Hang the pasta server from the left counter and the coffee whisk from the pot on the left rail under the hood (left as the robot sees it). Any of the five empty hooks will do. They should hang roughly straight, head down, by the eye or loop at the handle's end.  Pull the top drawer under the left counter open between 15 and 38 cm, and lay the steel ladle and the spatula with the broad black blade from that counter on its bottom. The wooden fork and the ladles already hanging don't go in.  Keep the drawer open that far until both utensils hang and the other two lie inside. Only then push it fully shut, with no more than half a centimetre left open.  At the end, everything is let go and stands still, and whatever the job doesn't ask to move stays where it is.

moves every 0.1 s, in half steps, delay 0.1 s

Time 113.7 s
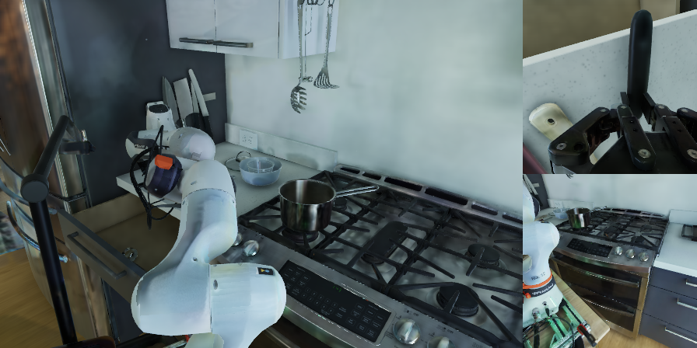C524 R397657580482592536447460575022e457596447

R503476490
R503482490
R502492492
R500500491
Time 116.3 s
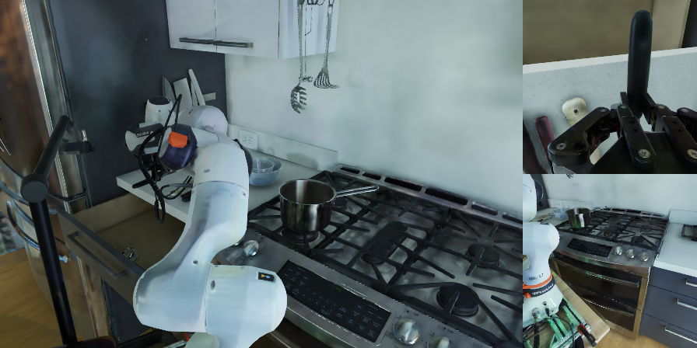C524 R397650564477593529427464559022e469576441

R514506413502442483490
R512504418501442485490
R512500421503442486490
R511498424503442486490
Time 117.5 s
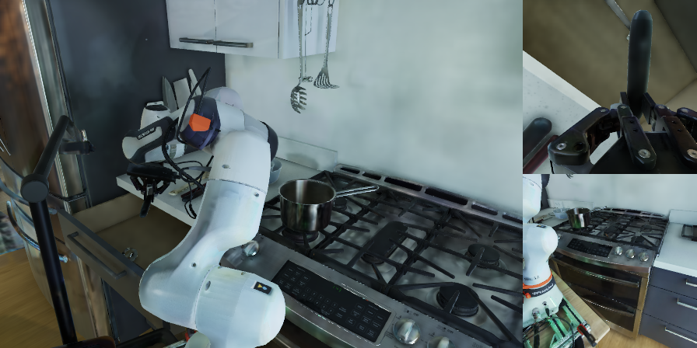C524 R399655531478597511403480485022e482560431

R516496436504446484490
R516504440503448486490
R515512445503448486490
R514530456503450486490
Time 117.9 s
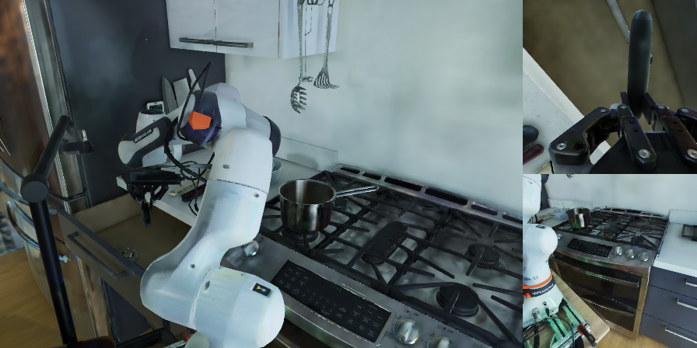C524 R400659521481598506409485461022e483557428

R514542465505454487490
R511558483505462487490
R507570499506468492490
R500578513507474495490
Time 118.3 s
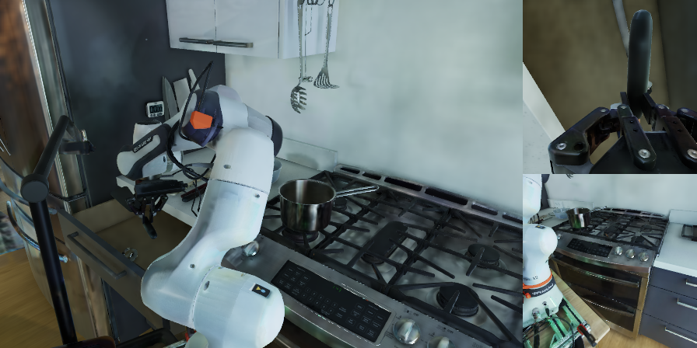C524 R402668513487599502417490445022e484558429

R494586524505478498490
R488592527505482498490
R483594532507484499490
R482568534507486499490
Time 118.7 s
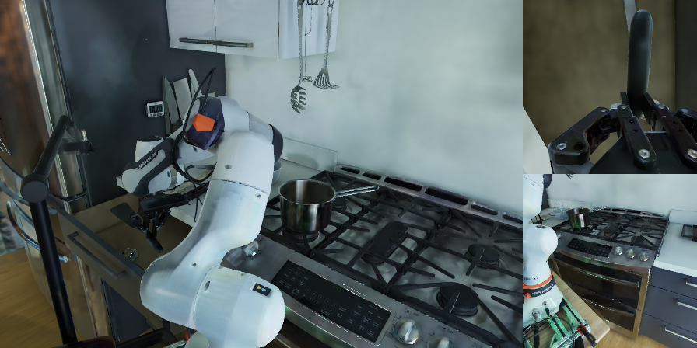C524 R404682512488599501421491440022e484563433

R481566535506490501490
R482566538508492502490
R483568541509492500490e472550535
R483566541509494500490e472548532
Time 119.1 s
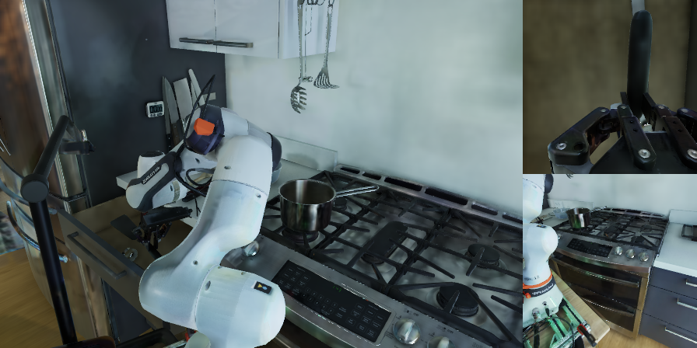C524 R404693511488599501422491438022e483568437

R481558540507494499490
R481546540507494499490
R481536540507496499490
R483526541509496500490
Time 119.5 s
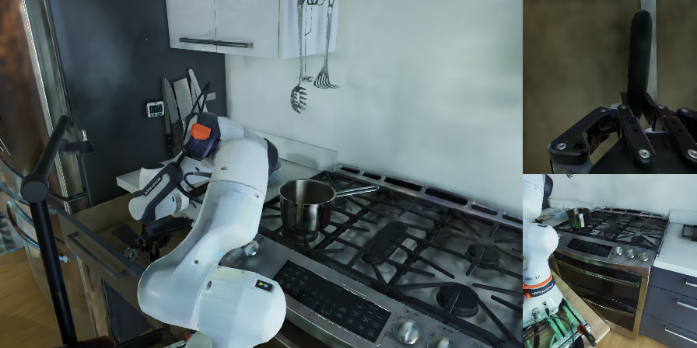C524 R404701511487599500423490437022e482572440

R484522539509496500490
R484520539508496497490
R485520537508496497490
R483516536508496497490
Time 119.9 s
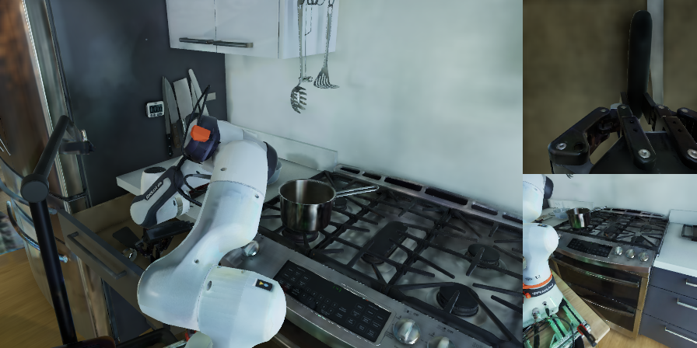C524 R404704511487599500423490437022e481575441

R483516536507496499490
R483516536507498499490
R485514537507498499490
R485514537508498497490
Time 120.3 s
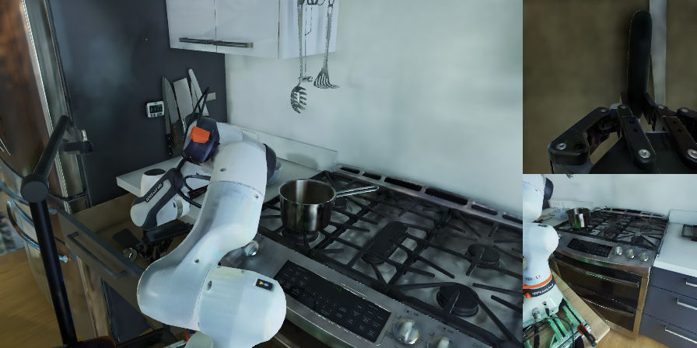C524 R404706511487599500423490437022e481576442

R485510537508496497490
R483506536508496497490
R484504535510496498490
R486504535508498497490
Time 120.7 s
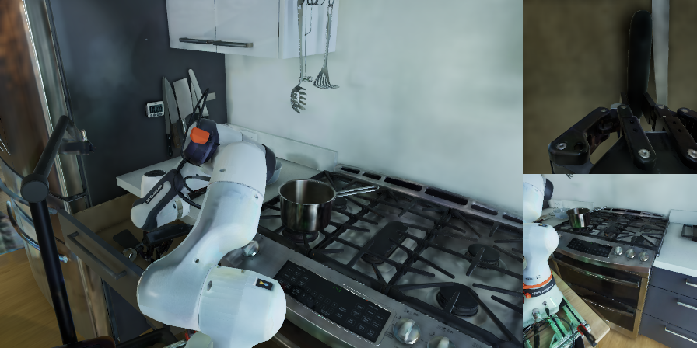C524 R403706512487599501423491437022e480577442

R487504534507498499490
R487504529507498499490
R491504522
R495504513
